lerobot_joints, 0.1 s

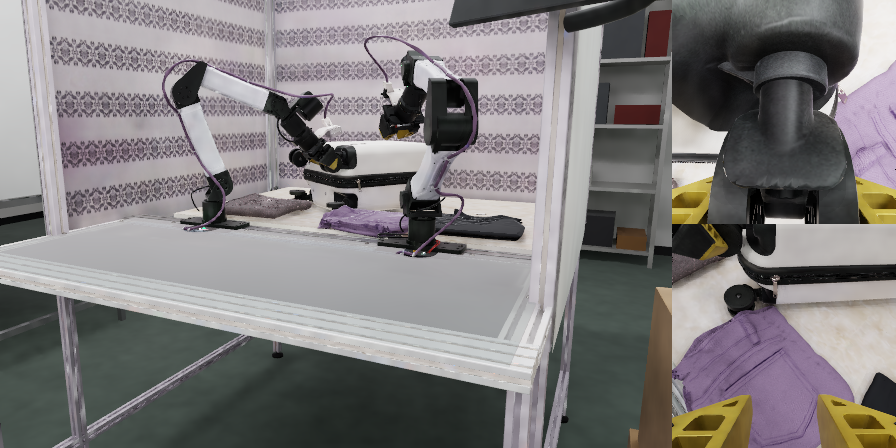R joints 31 38 55 -57 -10 -14, 165 -167 252, 54 55 -64, 75 -66 6, 31. L joints -42 71 50 -25 -5 -6, 260 72 157, 56 -40 -72, -59 -81 0, 44. Camera -1213 -687 312, 88 44 -20, 45 -89 0
{"right_j1.pos": 31.4, "right_j2.pos": 38.4, "right_j3.pos": 55.4, "right_j4.pos": -57.2, "right_j5.pos": -10.4, "right_j6.pos": -14.0, "right_grip.pos": 33, "left_j1.pos": -42.1, "left_j2.pos": 70.8, "left_j3.pos": 49.6, "left_j4.pos": -25.2, "left_j5.pos": -5.4, "left_j6.pos": -6.3, "left_grip.pos": 47}

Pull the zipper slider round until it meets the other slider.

{"right_j1.pos": 37.6, "right_j2.pos": 43.9, "right_j3.pos": 55.0, "right_j4.pos": -50.1, "right_j5.pos": -4.3, "right_j6.pos": -8.0, "right_grip.pos": 32, "left_j1.pos": -41.1, "left_j2.pos": 69.1, "left_j3.pos": 48.5, "left_j4.pos": -26.1, "left_j5.pos": -4.2, "left_j6.pos": -4.7, "left_grip.pos": 0}
